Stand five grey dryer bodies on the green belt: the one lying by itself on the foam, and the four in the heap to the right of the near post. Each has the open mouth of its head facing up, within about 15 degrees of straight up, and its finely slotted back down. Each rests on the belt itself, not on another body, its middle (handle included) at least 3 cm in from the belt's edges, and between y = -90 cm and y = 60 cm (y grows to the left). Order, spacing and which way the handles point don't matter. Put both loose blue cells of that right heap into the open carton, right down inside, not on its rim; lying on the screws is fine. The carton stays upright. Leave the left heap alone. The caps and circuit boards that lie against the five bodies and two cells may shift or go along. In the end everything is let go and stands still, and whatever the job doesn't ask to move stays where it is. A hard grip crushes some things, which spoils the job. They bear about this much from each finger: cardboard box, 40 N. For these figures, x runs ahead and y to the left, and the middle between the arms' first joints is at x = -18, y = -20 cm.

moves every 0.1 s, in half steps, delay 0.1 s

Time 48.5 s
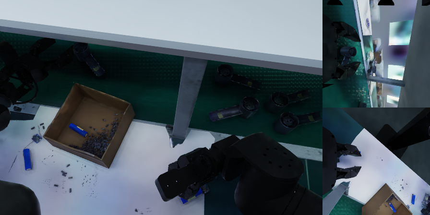C564 R514678271478597491451497587043e581585213 L417662394548518586587500451082e365650255

R553520468498486486500
R526512482500492492500
R510506491
R501502496
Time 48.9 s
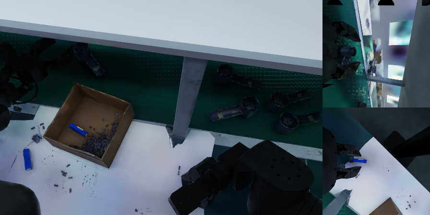C564 R521681267485598490446500584043e581582210 L417662394548518586587500451082e365650255

hold
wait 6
R499514498
R497530497499502502500
R496546495
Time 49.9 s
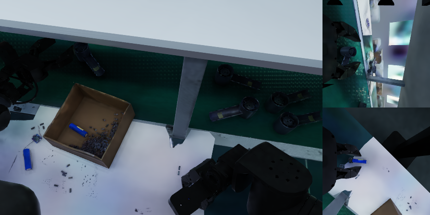C564 R521684266484598490446500584043e581583210 L417662394548518586587500451082e365650255

R496554495
R496542495
R497526497
R500512500
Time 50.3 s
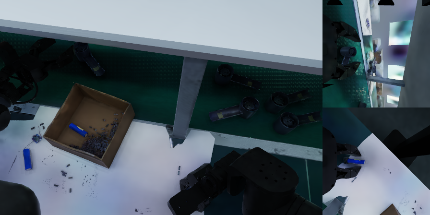C564 R520692266484598489446500584043e581587212 L417662394548518586587500451082e365650255

R500504500
hold
hold
R501502502500500500460
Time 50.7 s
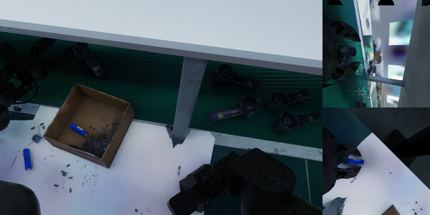C564 R520692265484598489446500584043e581587212 L417662394548518586587500451082e365650255

R501500502500500500460
R500500500500500500467
R501502498500500500483
R496490501500500500482
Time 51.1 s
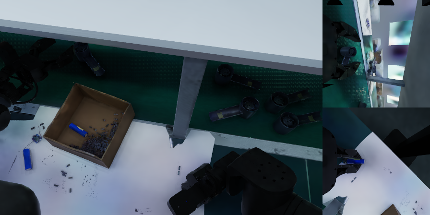C564 R520692266483598490446500584018e581587213 L417662394548518586587500451082e365650255

R491478505500502500482
R467462522
R451450541504504499490
R417442559507506502490
